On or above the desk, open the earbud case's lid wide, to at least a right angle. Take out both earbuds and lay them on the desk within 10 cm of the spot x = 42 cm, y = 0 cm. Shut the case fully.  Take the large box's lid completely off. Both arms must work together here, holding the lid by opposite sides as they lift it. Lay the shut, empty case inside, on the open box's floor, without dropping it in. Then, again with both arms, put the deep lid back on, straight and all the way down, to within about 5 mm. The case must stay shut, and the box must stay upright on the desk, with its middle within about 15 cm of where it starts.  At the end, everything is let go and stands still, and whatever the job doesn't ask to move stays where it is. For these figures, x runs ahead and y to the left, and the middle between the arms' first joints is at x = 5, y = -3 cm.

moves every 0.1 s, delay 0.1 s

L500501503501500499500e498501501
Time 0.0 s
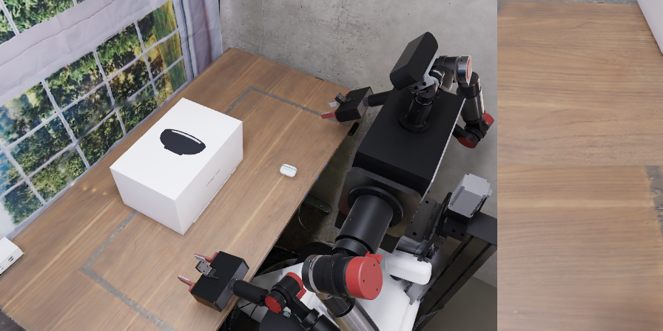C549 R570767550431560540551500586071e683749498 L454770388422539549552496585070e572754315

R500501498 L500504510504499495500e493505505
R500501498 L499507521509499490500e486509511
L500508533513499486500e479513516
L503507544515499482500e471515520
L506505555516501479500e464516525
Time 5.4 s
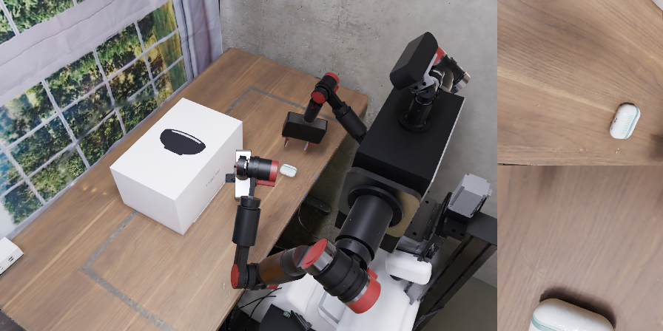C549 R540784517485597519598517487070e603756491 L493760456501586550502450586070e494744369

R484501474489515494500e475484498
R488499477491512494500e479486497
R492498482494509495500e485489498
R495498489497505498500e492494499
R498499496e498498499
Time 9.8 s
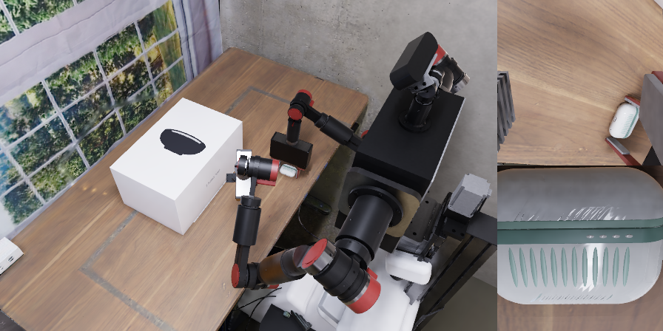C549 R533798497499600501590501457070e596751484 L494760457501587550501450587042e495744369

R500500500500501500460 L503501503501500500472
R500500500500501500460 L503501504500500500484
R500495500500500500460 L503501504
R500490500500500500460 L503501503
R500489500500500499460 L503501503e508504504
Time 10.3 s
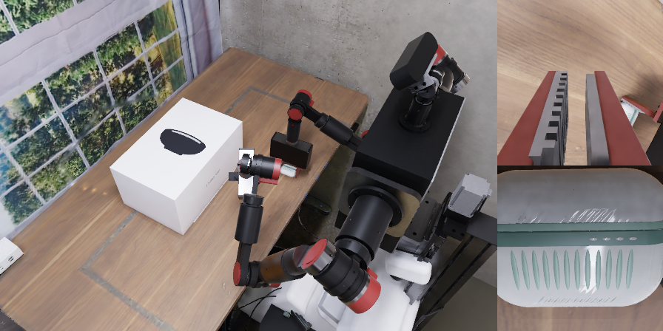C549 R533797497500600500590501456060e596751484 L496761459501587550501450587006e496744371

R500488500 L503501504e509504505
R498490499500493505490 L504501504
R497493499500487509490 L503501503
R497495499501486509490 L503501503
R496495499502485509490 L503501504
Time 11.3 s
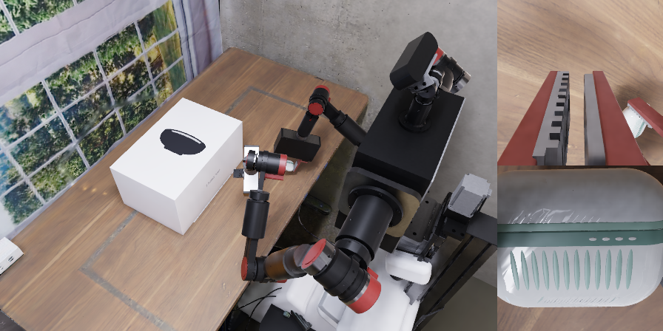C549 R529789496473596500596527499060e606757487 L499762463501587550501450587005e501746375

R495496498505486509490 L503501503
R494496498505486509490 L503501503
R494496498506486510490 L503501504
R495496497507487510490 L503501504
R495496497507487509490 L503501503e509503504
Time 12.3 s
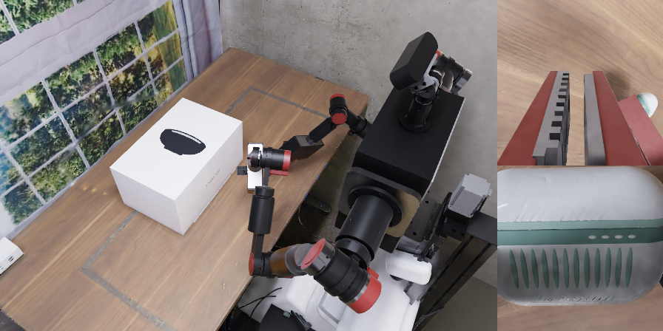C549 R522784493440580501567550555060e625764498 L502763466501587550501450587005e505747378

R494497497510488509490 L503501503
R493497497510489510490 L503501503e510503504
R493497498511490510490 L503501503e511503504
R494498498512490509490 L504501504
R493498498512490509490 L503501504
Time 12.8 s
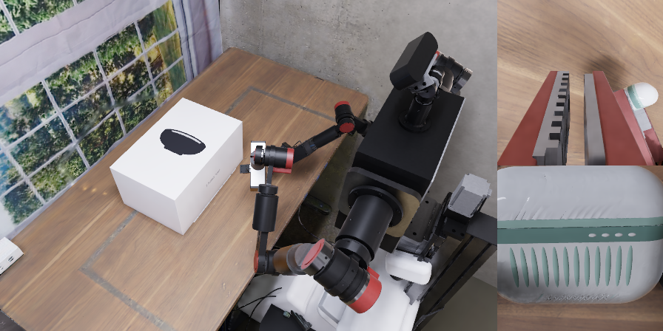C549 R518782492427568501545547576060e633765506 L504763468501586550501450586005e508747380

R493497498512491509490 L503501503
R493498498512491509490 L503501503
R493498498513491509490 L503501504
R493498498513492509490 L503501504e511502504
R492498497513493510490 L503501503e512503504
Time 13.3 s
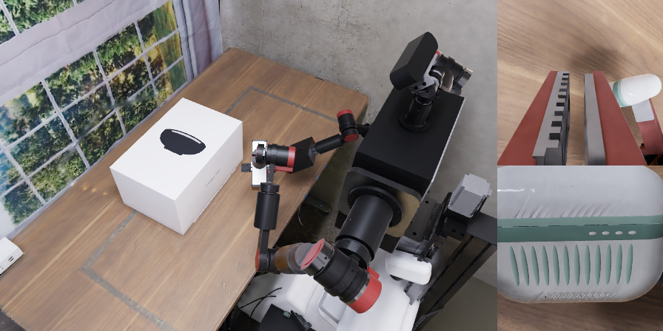C549 R514780489415552501520531593060e640764514 L506764470501587550502450587005e510747382

R492498497514493510490 L504501503
R493499497514493509490 L503501504
R493498497514494509490 L503501504
R492498497515495509490 L503501503
R492499496515495509490 L503501503
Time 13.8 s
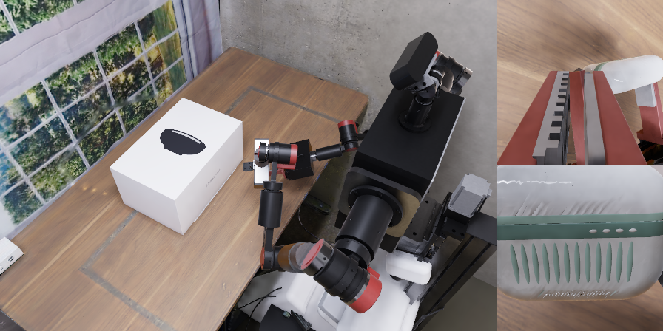C549 R510779488406535501504506600060e643763518 L507765472501587550501450587005e513747383

R492499496515495509490 L503501504e510502504
R492499497515496509490 L503501504e512502504
R492498496515497510490 L504501504
R492499495515497510490 L503502504
R493500495515497509490 L503502504
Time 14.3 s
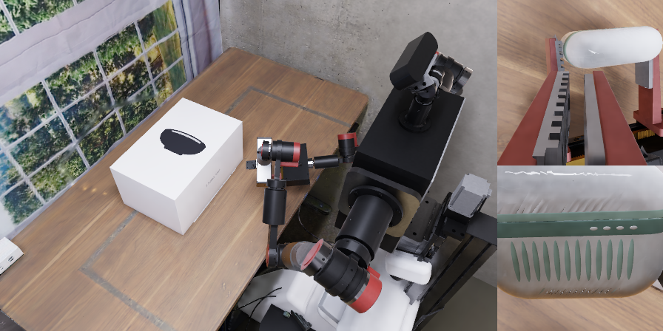C549 R506778486401517502498476597060e645763510 L509765474501587550501450587005e516747385

R493499496515498509490 L502503504
R492499495515499509490 L502504504
R493501494514499508490 L503504504e510502502
R498505494507500504490 L502502503e511502503
L501503503
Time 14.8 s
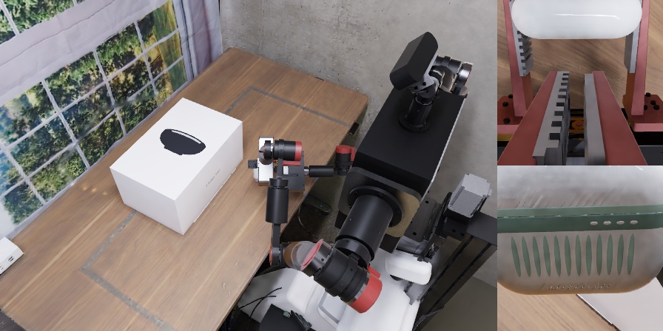C549 R502779483400501500500450586060e646760477 L510767476501587550501450587005e519748386

L500505504
L501505504
L501505503
L500504502
L500503502e507502501
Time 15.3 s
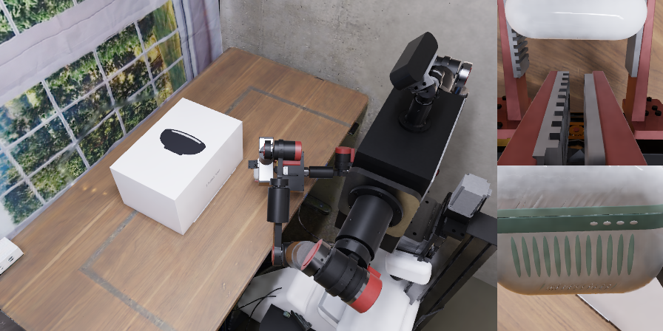C549 R502779484400500501501450586060e645759474 L510769478501587550501450587005e520748386

L500503502e508502501
L501503502
L500503502
L500503502
L500503502
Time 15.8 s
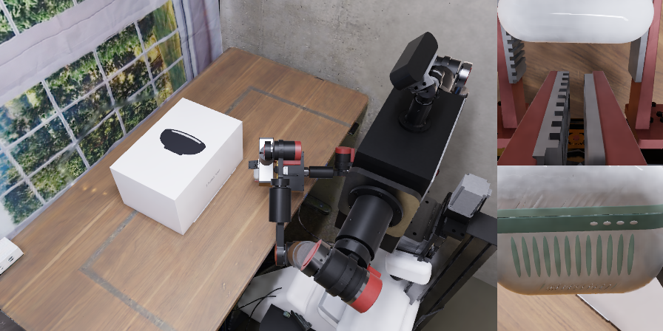C549 R502779484400500501501450586060e645759474 L511771479501587550501450587005e522748387

L500503501
L500502501
L500502502
L500503502
L500503501
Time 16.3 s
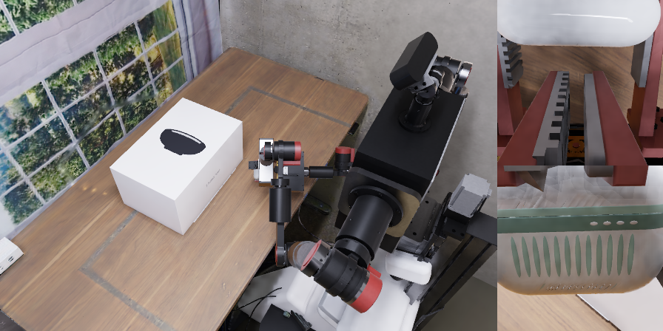C549 R502779484400500501501450586060e645759474 L511772480501587550501450587005e522748387

L500502502
L500502502
hold
hold
hold
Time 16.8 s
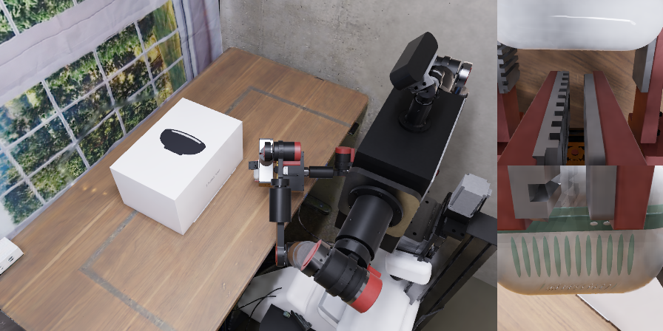C549 R502779484400500501501450586060e645759474 L511773480501587550501450587005e522749386

hold
L498504501501499502500
L496507502502498503500
L495504501
L495501500
L495500500
L495500500
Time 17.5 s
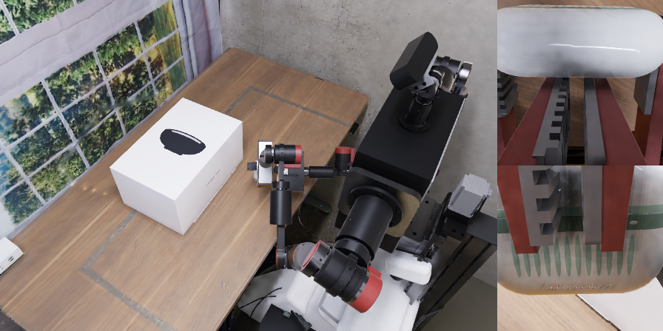C549 R502779484400500501501450586060e645759474 L509775481498586552501448586005e523750385

L497498499e505500502
L498497498e506500503
L499497498
L499497498
L498495497
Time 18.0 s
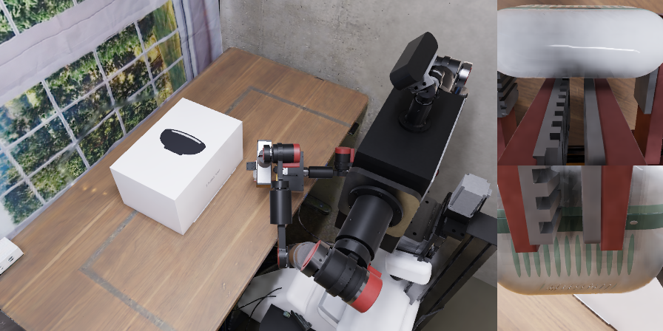C549 R501779483400500501501450587060e644759473 L508774481499586551502449586005e523749386

L497493496
L495494497
L494495497
L491497498
L491499499
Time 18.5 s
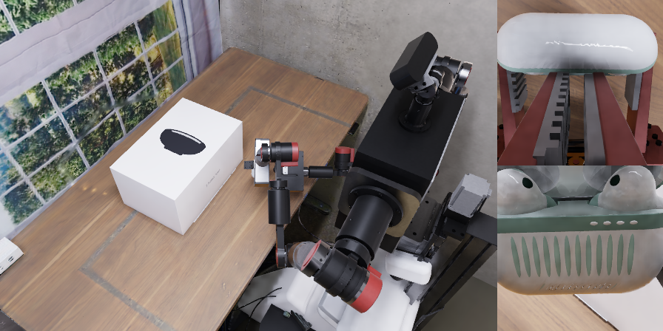C549 R501779484400500502501450587060e644759474 L506771479498585552501448585005e522749386

L495499500
L496500501
L494502501
L497501500
hold
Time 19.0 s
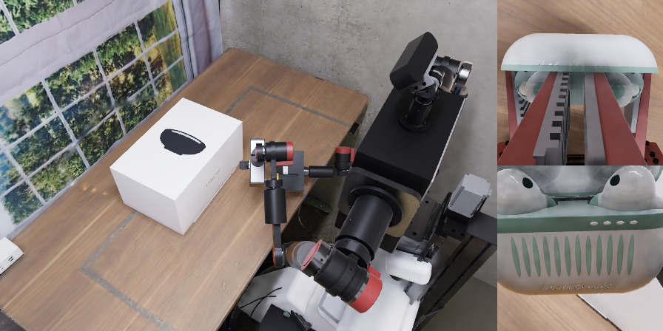C549 R502779485400500502501450586060e645759474 L503771479498586552501448586005e521748386

L502501498500500500527
L504501496500500500527
L504501496500500500517
L504501496500500500505
L503501496
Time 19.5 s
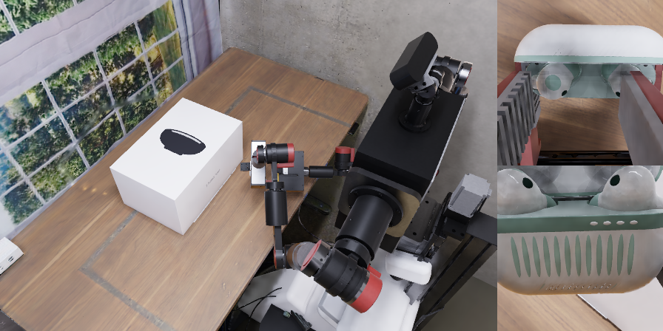C549 R502779485400500502501450586060e645759474 L504772478498586552501448586032e521749385

L501502497
L500503497
L500503496
L500503496
L500503497
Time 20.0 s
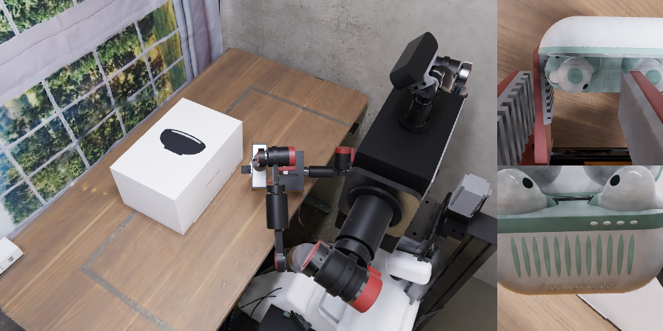C549 R502779485400500502501450586060e645759474 L504773476498586551501449586032e522751383

L500503499
L500504502
L500504503
L500504502
L500503501
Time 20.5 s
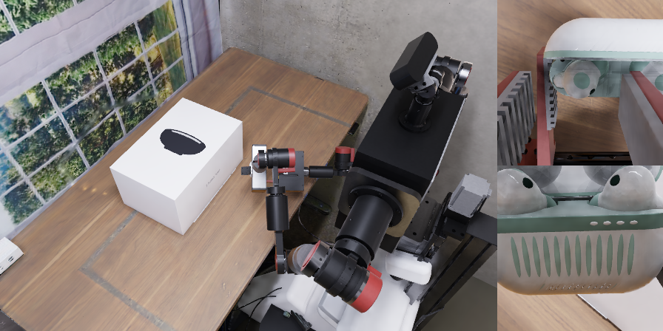C549 R502779485400500502501450586060e645759474 L504774476498586552501448586032e522751382

hold
hold
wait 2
L500503502
L501505504
L501505504
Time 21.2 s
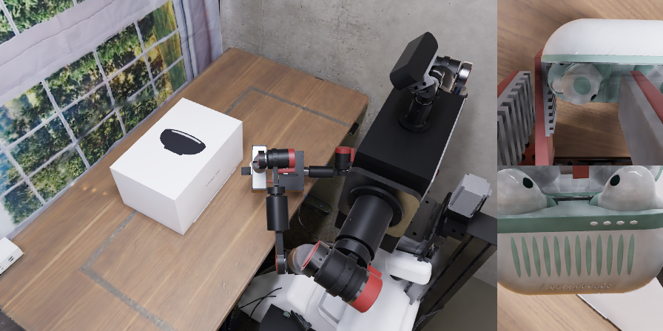C549 R502779485400500502501450586060e645759474 L504776477498586552500448586032e522751382

L500504503
L500502501
hold
L500500500500500500495
L500500500500500500495
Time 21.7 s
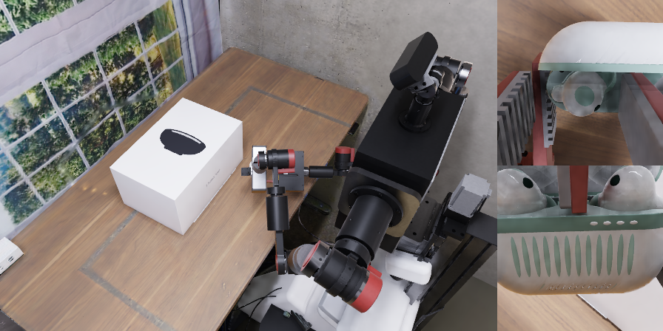C549 R502779485400500502501450586060e645759474 L504777477498586552500448586032e522751382

L500500500500500500493
L500500500500500500493
L500500500500500500493
L500500500500500500493
L500500500500500500493
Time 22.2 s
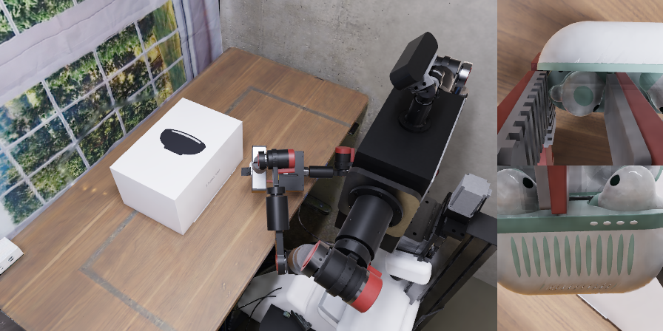C549 R502779485400500502501450586060e645759474 L504777478498586552500448586020e522751382

L500500500500500500493
L500501500500500500493
L500500500500500500494
L500500500500500500495
L500500500500500500495
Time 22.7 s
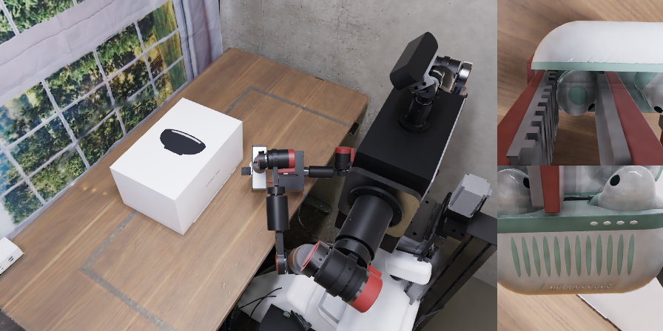C549 R502779485400500502501449586060e645759474 L504777478498585552500448585014e523751382

L500500500500500500506
L500498499
L500496497
L500495497
L500495497
L501492495
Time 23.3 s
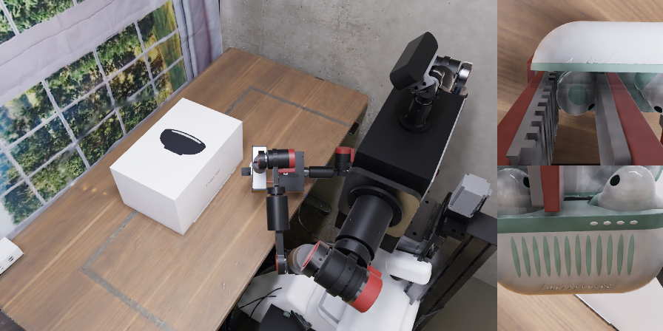C549 R502779483400500500501450586060e645759474 L504776476498586551500449586014e523751382

L501489494
L500493496
L500493496
L500490494
L500494496
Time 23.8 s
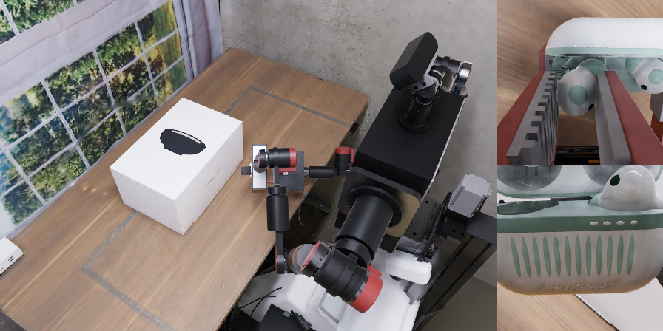C549 R502779483400500501501450586060e645759474 L504772474497586551501449586014e522751383

hold
hold
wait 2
L500502495
L500505489
L500507487
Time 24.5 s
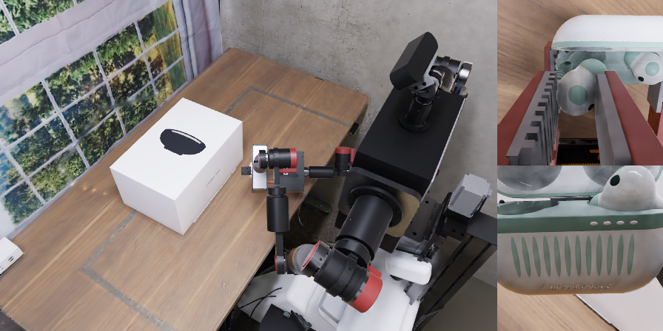C549 R502779483400500501501450586060e645759474 L504771472497586552501448586014e522752382

L500505491
L500505491
L499507489
L499508488
L499506490
